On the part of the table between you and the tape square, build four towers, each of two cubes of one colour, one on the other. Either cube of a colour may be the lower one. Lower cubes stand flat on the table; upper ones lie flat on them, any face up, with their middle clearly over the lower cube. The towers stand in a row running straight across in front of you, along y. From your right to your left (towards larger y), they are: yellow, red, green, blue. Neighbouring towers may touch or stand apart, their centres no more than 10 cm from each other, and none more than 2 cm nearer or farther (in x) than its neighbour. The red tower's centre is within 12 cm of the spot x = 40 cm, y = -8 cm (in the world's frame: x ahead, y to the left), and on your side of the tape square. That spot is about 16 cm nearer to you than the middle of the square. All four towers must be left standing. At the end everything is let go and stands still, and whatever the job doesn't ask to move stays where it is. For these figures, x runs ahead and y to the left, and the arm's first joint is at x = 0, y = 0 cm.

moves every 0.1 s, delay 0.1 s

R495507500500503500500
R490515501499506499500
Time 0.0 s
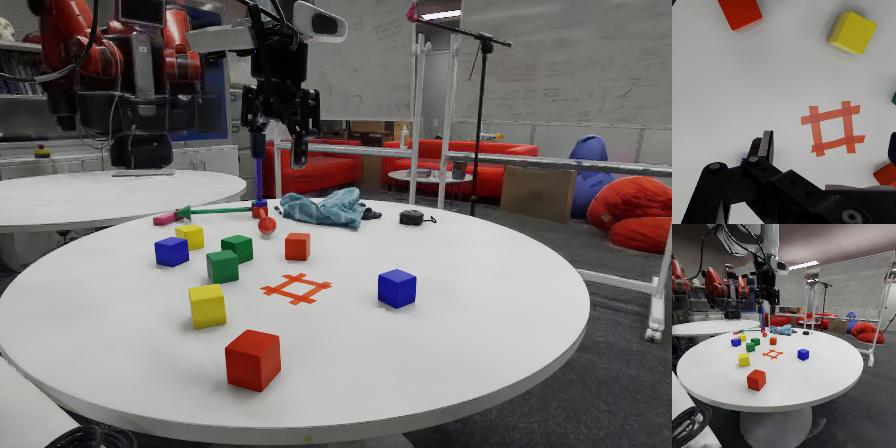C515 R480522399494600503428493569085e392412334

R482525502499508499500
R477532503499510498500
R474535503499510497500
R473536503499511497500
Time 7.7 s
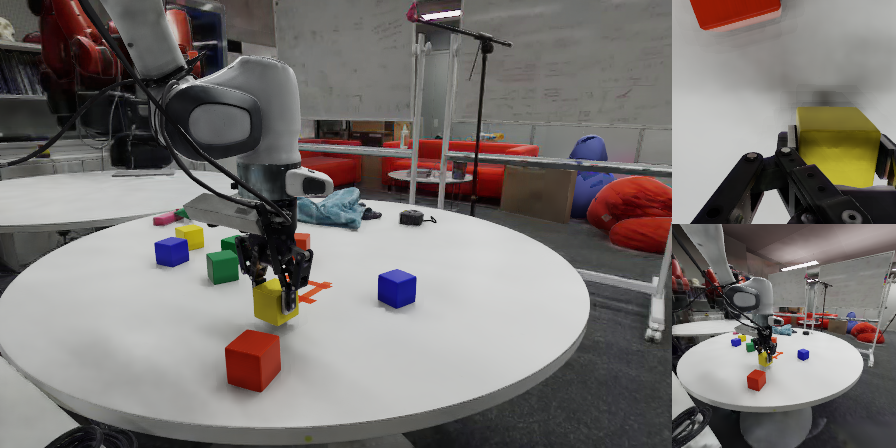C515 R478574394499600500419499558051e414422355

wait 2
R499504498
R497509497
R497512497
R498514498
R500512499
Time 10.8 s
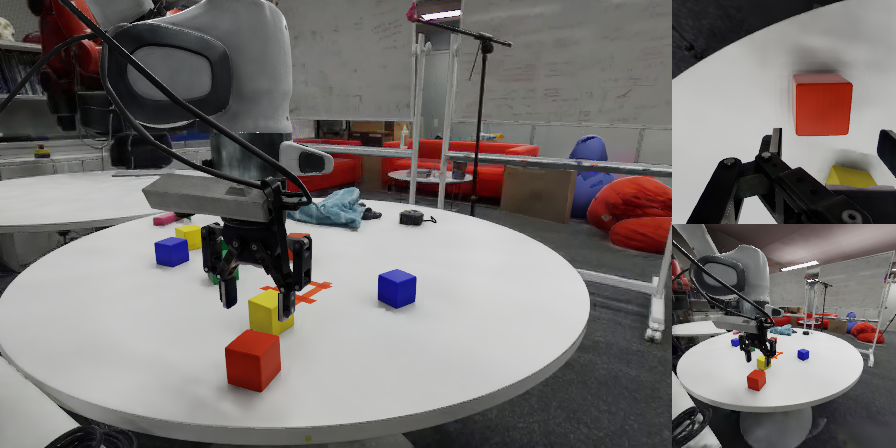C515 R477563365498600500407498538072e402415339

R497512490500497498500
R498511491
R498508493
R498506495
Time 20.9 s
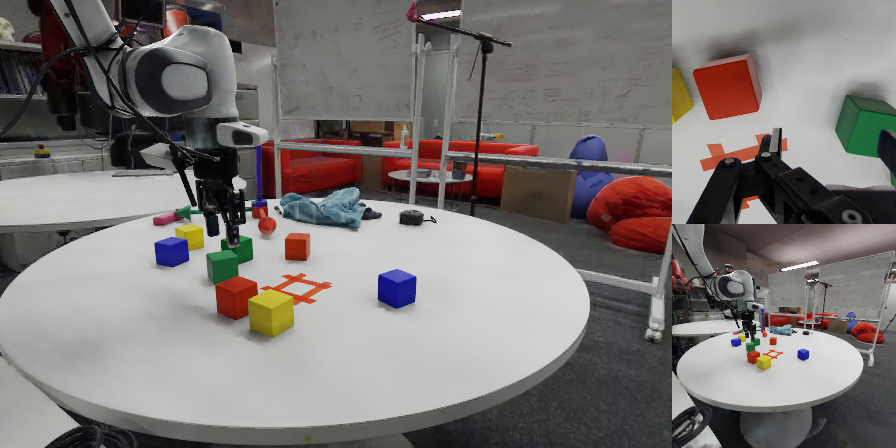C515 R451559429501600503435498576073e399417355

R494510520496508501500
R493509520496508501500
R493508516496506501500
R494511512496505501500
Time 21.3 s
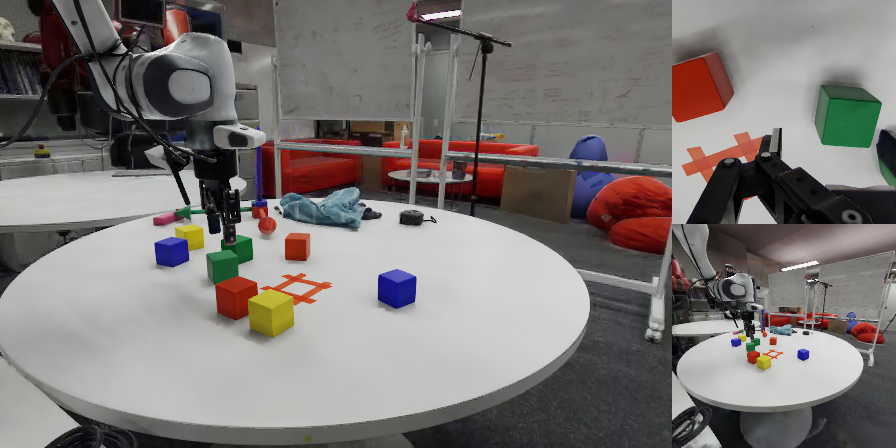C515 R448561436501600503442498582073e400419359

R497512509496504501500
R498513506496504501500
R498513506496503501500
R498513506496503501500
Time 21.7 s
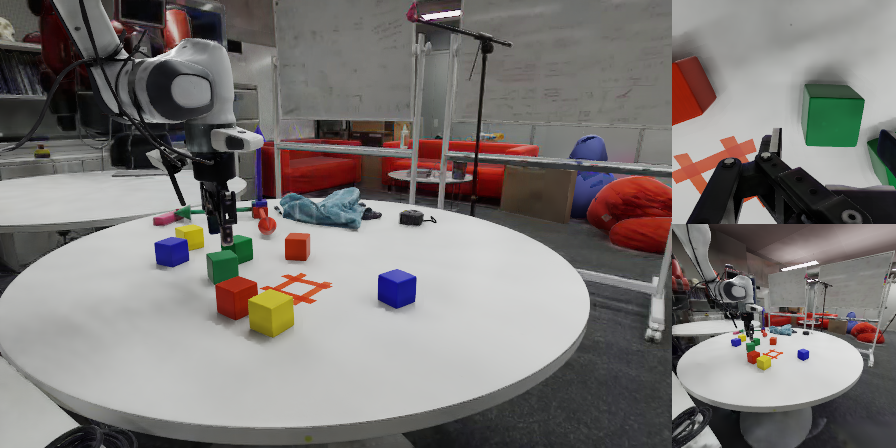C515 R447563440500600503447498585073e401421363

R498512506496503501500
R498512506497503501500
R499511504497502500500
R499509502497501500500
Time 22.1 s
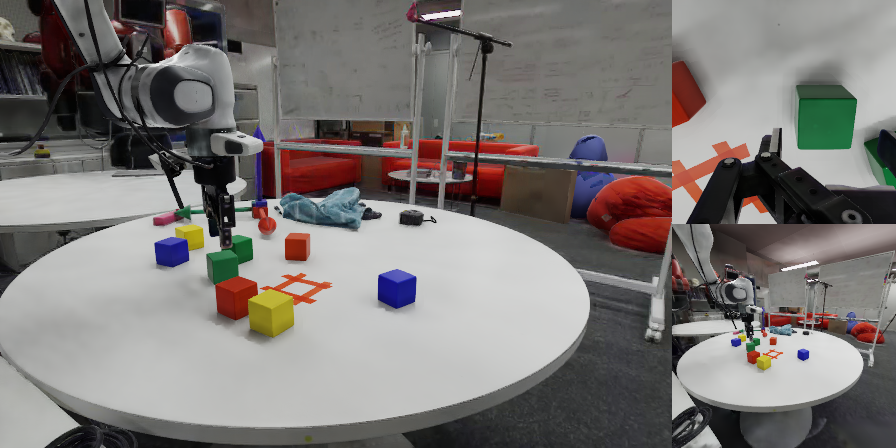C515 R446564442500600502450498586073e402422365

R500507501
R501506500
R502506499
R502506498
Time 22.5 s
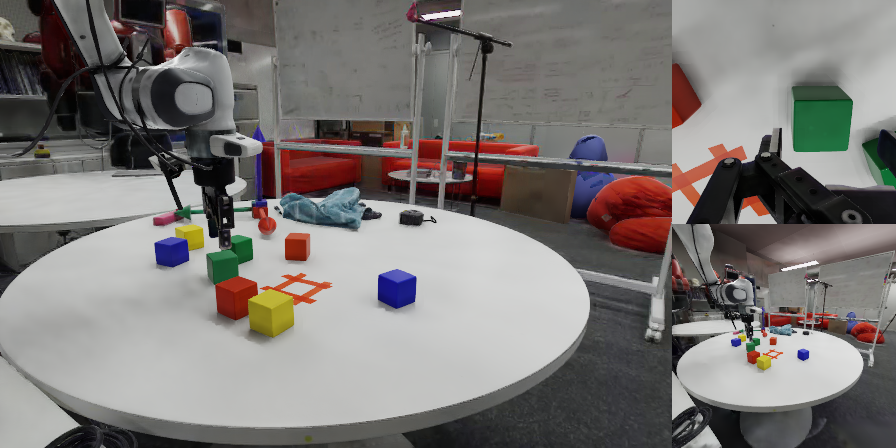C515 R445565442500600502450498587073e402422366

R501506498
R501504498
R501502499
hold
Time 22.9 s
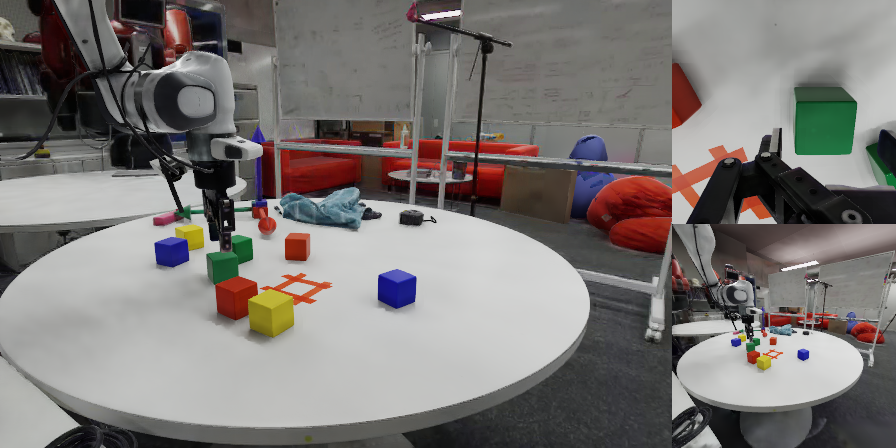C515 R446567442500600500450500586073e403423367

R500498499
R500498499
R500498498
R500499498
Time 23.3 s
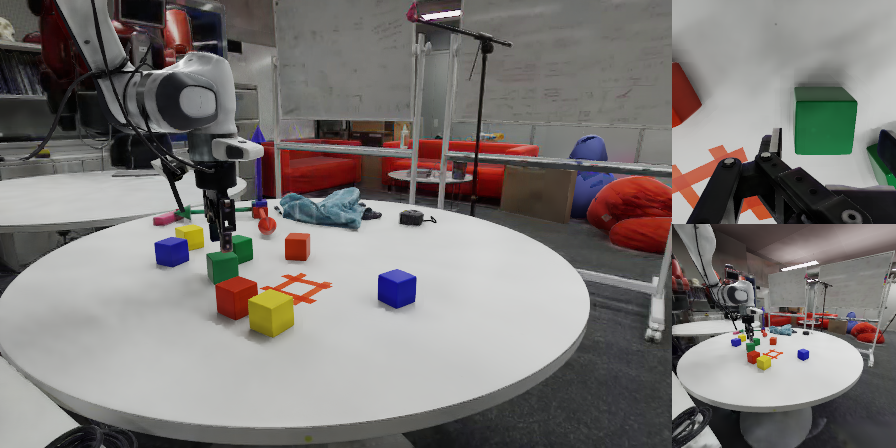C515 R446567442500600500450500586073e403424368

R500499498
R500499499
R500499498
R500499499
R500509500
R501520501
R501529502
R502536504
R504532506
R505526507
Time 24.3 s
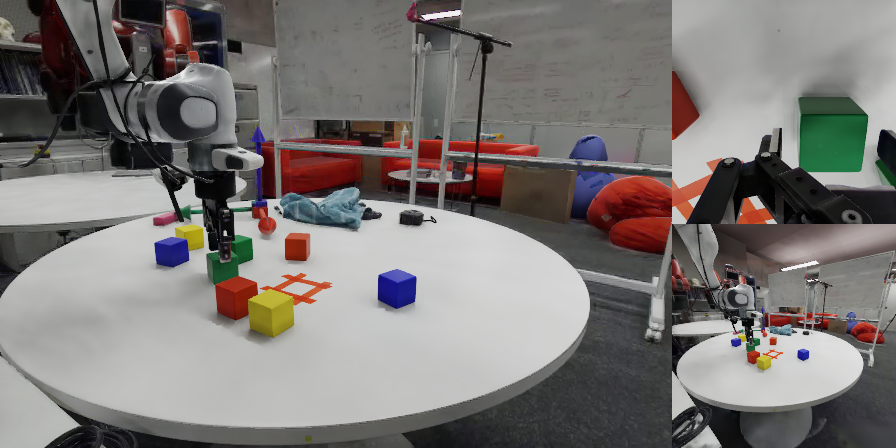C515 R445573441499600498450501586073e405425370

R505517508502500499460
R505510508502500499460
R505506508503500499460
R504504508503500499460
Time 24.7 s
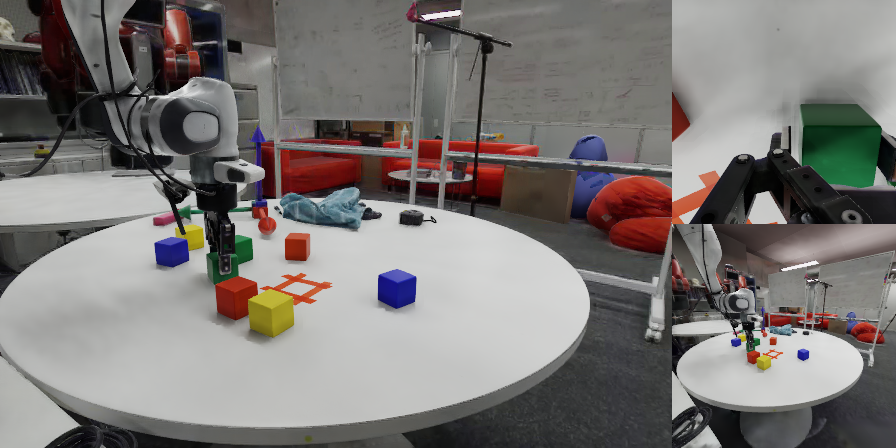C515 R445577441499600497450502586055e406428373

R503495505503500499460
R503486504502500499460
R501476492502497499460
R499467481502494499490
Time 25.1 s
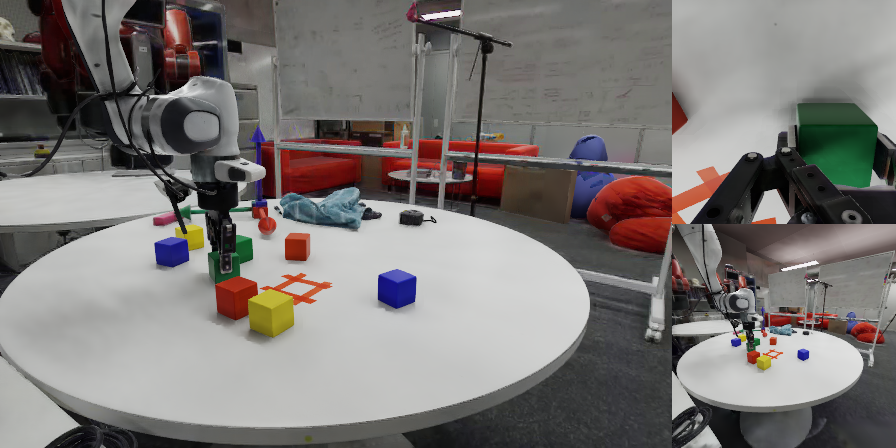C515 R446576442499600498450501586051e406427372

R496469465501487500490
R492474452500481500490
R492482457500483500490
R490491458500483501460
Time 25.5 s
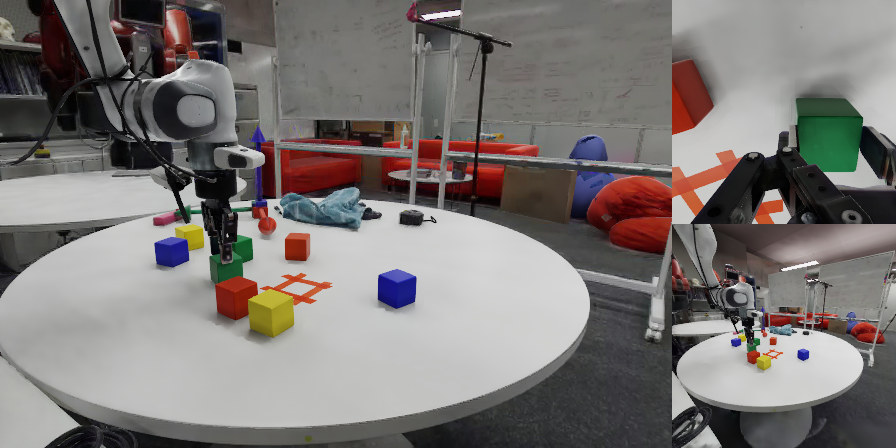C515 R447569435500600500440501580046e403423366

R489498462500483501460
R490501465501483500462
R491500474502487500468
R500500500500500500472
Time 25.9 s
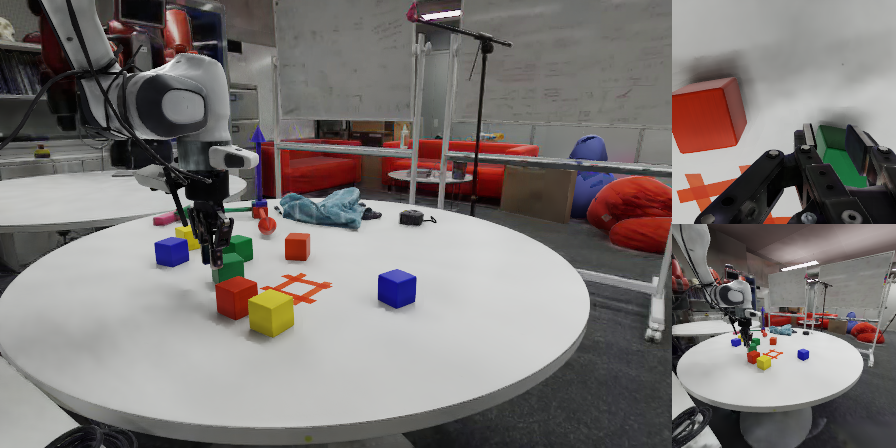C515 R445569426499600498431501572024e402420361

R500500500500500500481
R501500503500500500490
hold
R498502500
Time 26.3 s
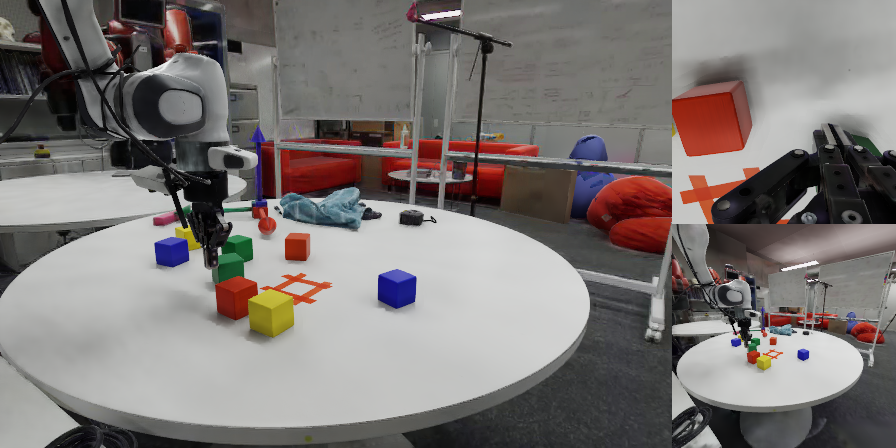C515 R446569425500600498431501572000e402420360

R498501500
R499494503500500500540
R500486506500500500540
R503483514501506500540
R506482520501510500540
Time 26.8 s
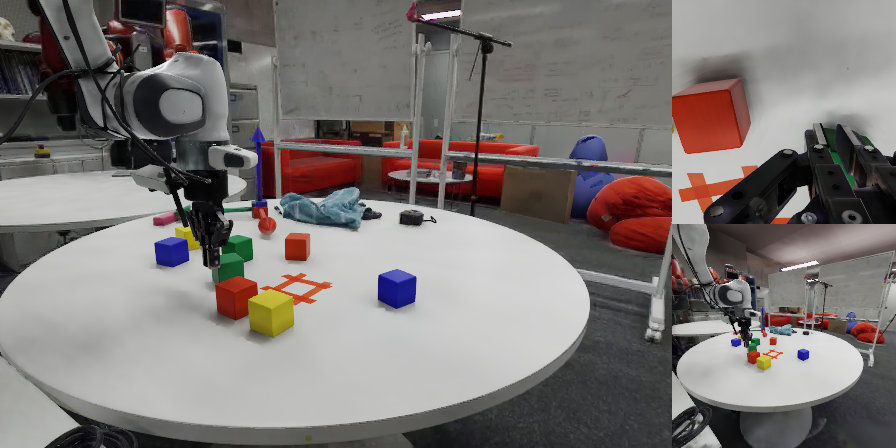C515 R446568426500600498431501572017e402420360

R506484522501512500540
R503488518500510501540
R501495515500510501534
R499501514500509501525
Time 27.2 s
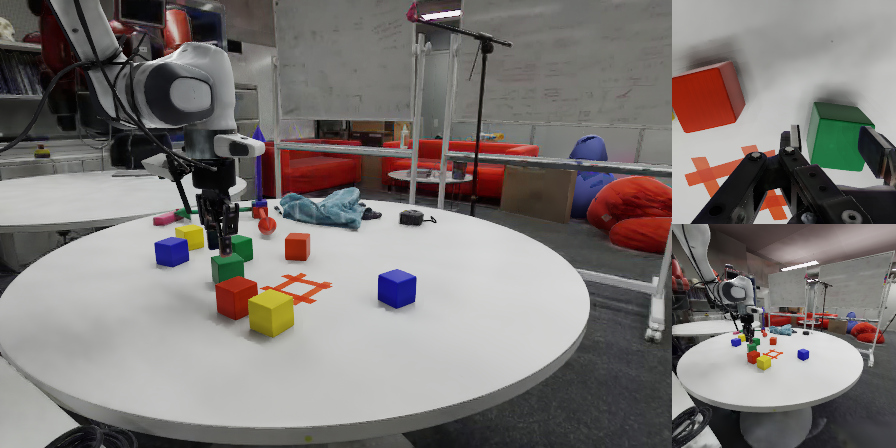C515 R449564432500600499439501579056e402420361

R499505513500509501517
R498507513500508501508
R499508513500508501500
R500507513500507501500
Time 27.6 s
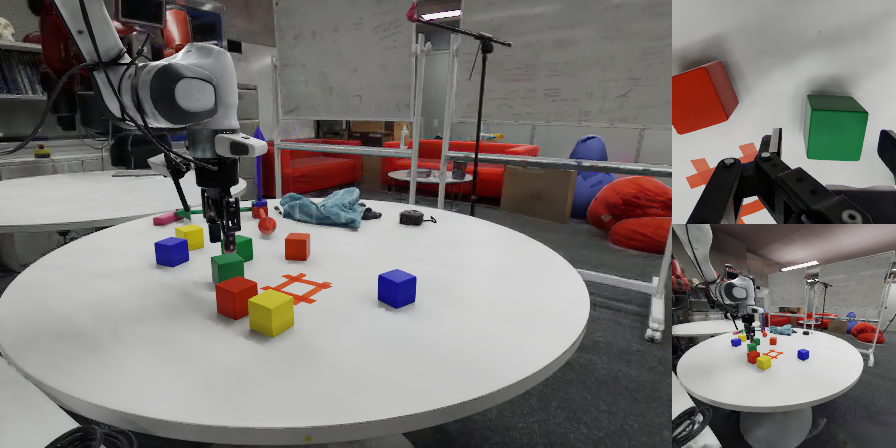C515 R449565434500600499444501583073e402421362

R501507513501507501500
R500505511501505501500
R499504509501504501500
R498502507
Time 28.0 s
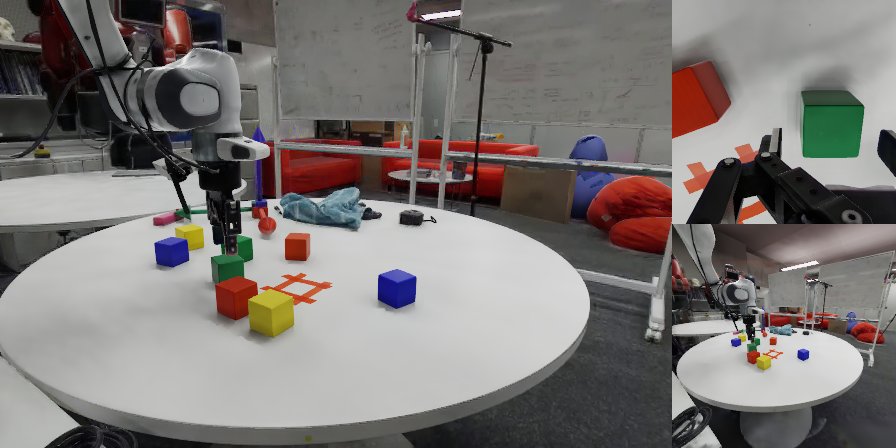C515 R450566436500600499448501586073e403422364

R498501506
R498501506
R497501505
R498501505
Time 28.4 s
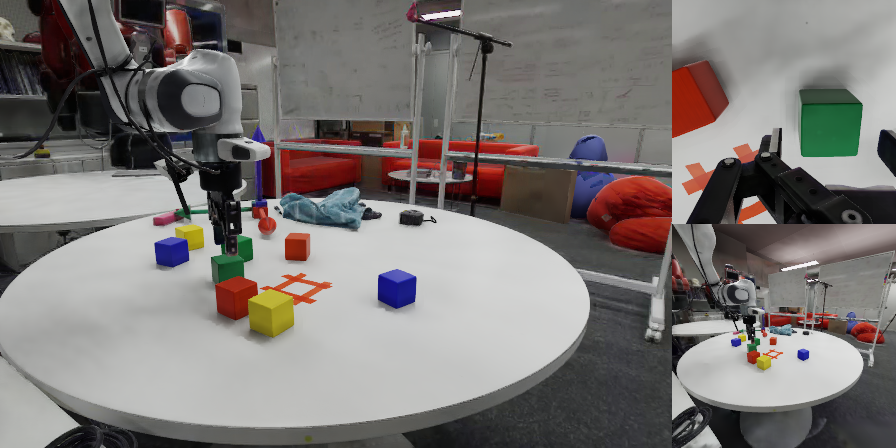C515 R449566437500600499450500586073e404422365

R499501503
hold
hold
hold
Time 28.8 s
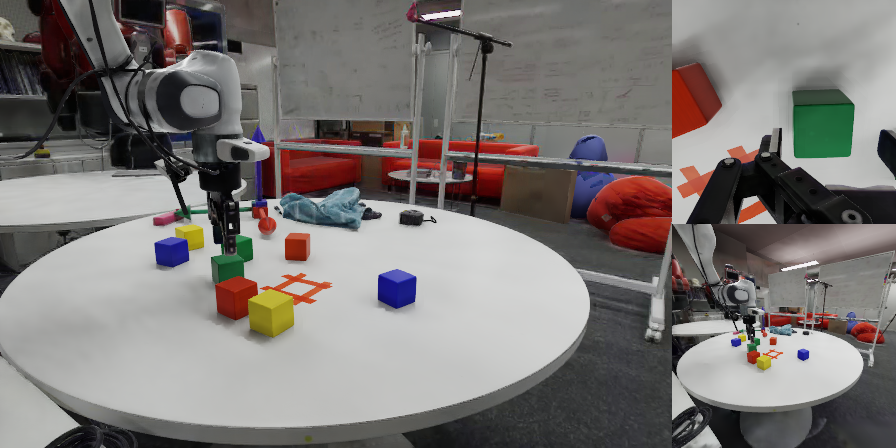C515 R449567438499600500450500587073e403422365

hold
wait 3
R500511501500498500500
R501521502
R502530503
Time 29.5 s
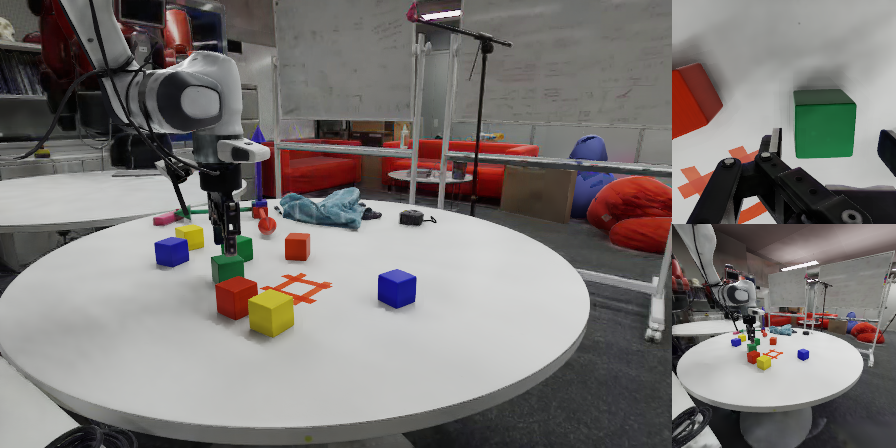C515 R449568437499600499451500587073e404423367

R502535504
R503529504
R503521504
R503512504500497499460
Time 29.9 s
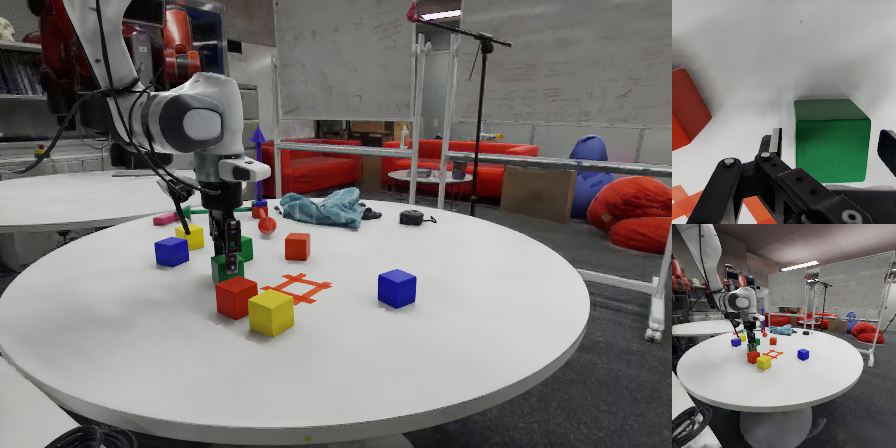C515 R449576438499600499451500587073e407426371

R503505503501497499460
R502501502501498499460
R502500501501498499460
R502491499500498499460
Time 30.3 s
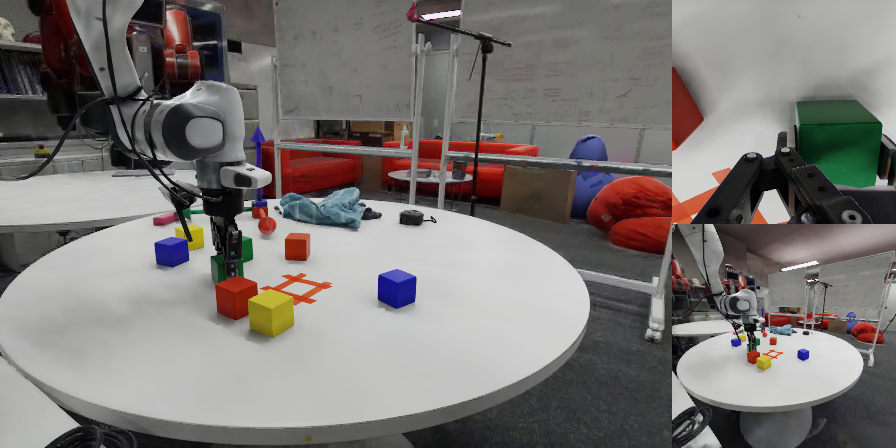C515 R449578438499600499450500587051e408428372

R501483498500498499460
R498472490500495500460
R495462481500493500490
R489464467500487500490
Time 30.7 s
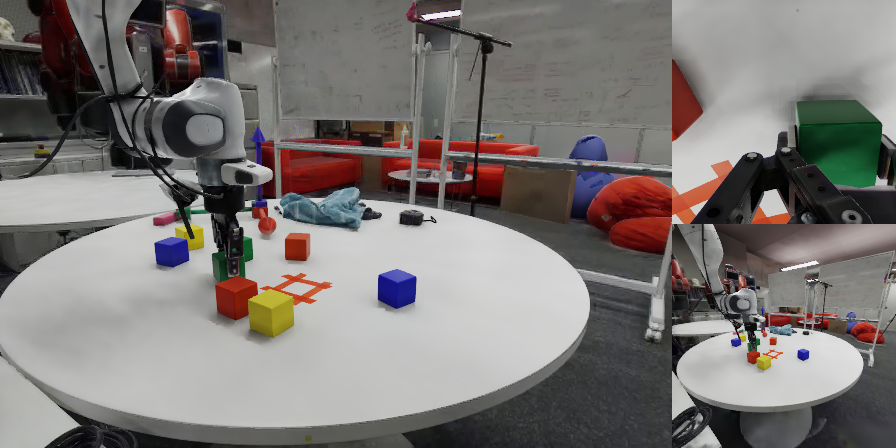C515 R450575439500600500448500586051e406426370

R484470455499482500490
R485479458499485501490
R485488458499484501490
R487494462499484501490
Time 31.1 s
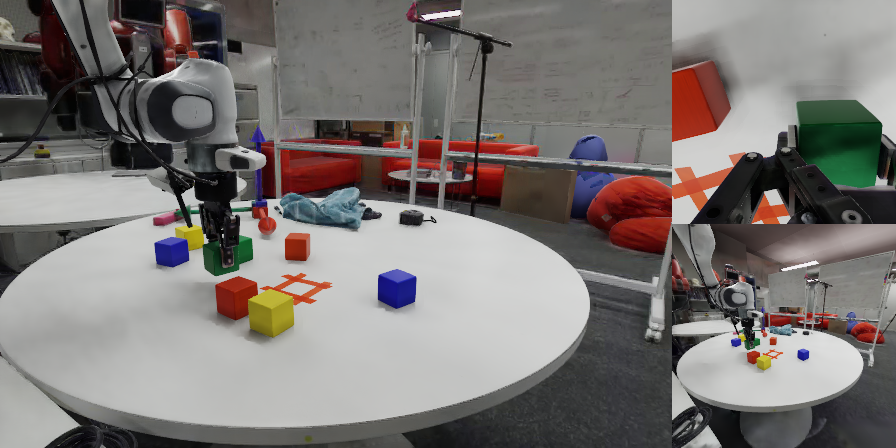C515 R448570432500600500438500578051e403422365

R487497465499484500490
R489497472500488500490
R491499478501489499490
R493500482501490499490
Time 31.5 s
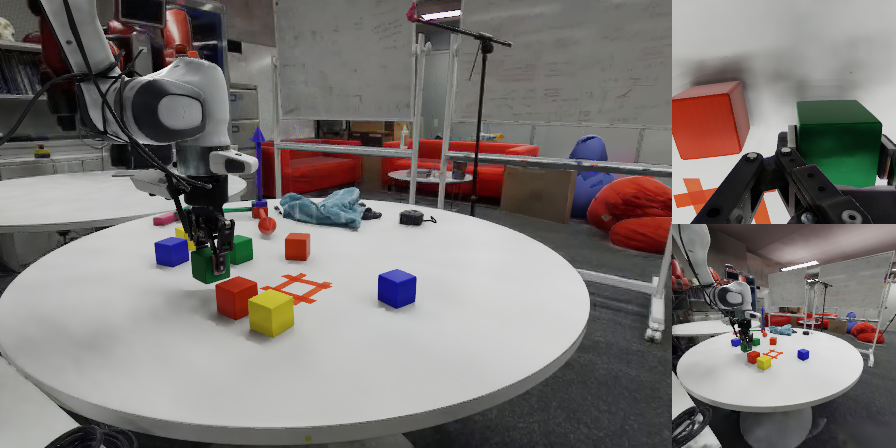C515 R445571425499600498428500570051e402420361

R495501485501490499490
R495502486501491499490
R496502487501491499490
R496503487501491499490
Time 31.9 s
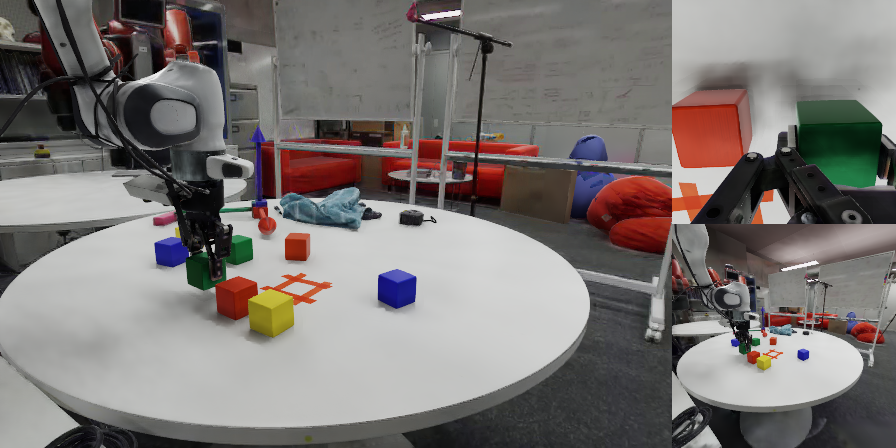C515 R444573422499600499423500564051e402420361

R496504488501491499490
R497503489501493499490
R498501491501495499490
R498500493501496500490
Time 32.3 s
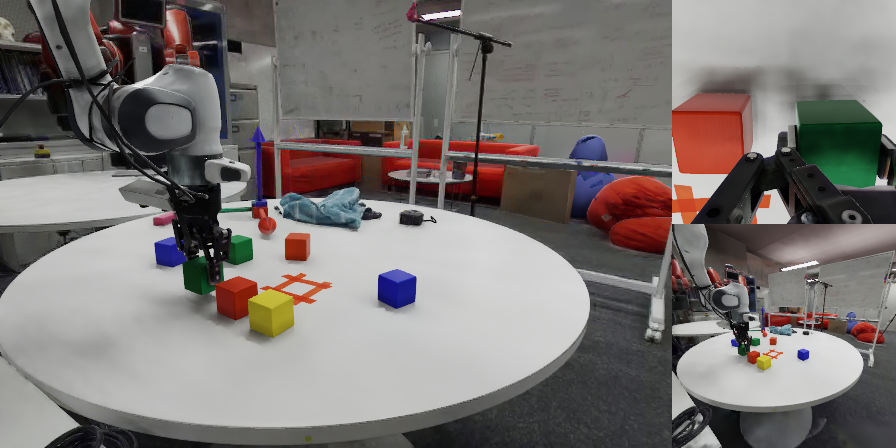C515 R443574420499600499420500560051e402420361

R499499494501497500490
R499499495
R498499495
R498499495
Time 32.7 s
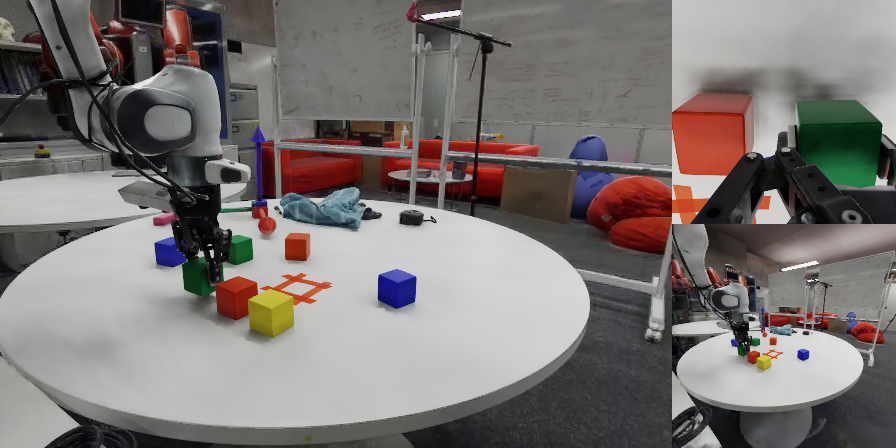C515 R443574420499600499419499559051e403420361

R498499496
R499498497
R500497499
R500496500
